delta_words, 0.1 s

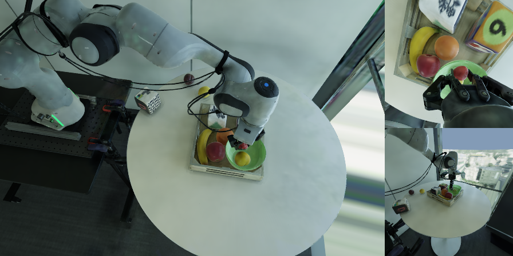R 200 806 406, 0 100 1, 96 0 28, 45. Camera 874, 1 86 52, 100 -1 0

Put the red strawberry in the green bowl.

R down 1 near 2 tipaway 0 close 40
